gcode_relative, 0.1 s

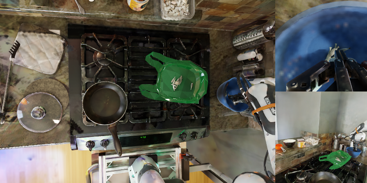R 407 -507 49, 0 -1 -100, -44 90 -1, 4. Camera 452 209 770, -1 -21 -98, 0 -98 21

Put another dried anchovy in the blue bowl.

G91 G1 X0.0 Y0.0 Z0.0 A0.0 B0.0 C0.0 S2.0
